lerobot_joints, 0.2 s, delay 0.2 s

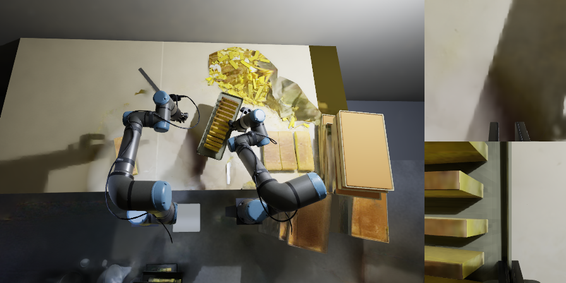R joints -71 -95 -120 -44 105 41, 500 -217 142, 11 29 -95, -34 -89 -31, 5. L joints -91 -99 -101 -71 75 -1, 529 99 204, 1 -28 -96, -1 -96 28, 17. Camera -4 1 1566, 28 -6 -96, -2 -100 6
{"right_j1.pos": -70.8, "right_j2.pos": -94.8, "right_j3.pos": -119.6, "right_j4.pos": -44.4, "right_j5.pos": 105.3, "right_j6.pos": 41.1, "right_grip.pos": 6, "left_j1.pos": -91.5, "left_j2.pos": -99.2, "left_j3.pos": -100.6, "left_j4.pos": -70.9, "left_j5.pos": 74.7, "left_j6.pos": -1.3, "left_grip.pos": 20}

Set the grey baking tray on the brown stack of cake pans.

{"right_j1.pos": -76.9, "right_j2.pos": -87.5, "right_j3.pos": -119.4, "right_j4.pos": -51.3, "right_j5.pos": 103.9, "right_j6.pos": 46.4, "right_grip.pos": 0, "left_j1.pos": -91.5, "left_j2.pos": -99.2, "left_j3.pos": -100.6, "left_j4.pos": -70.9, "left_j5.pos": 74.7, "left_j6.pos": -1.3, "left_grip.pos": 19}
